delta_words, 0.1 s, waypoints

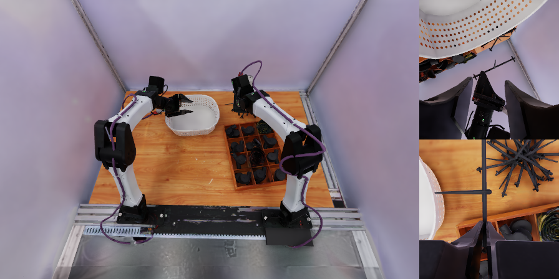R 131 693 584, 2 73 69, 100 3 -6, 5. L -110 679 586, 59 71 39, -4 -45 89, 39. Camera 853, -2 86 51, 100 2 0

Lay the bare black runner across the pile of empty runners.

R right 40 down 26 away 37 tipaway 1 ccw 2 tipleft 1 close 5 L left 9 down 6 near 15 tipnear 1 cw 2 tipleft 1 open 1
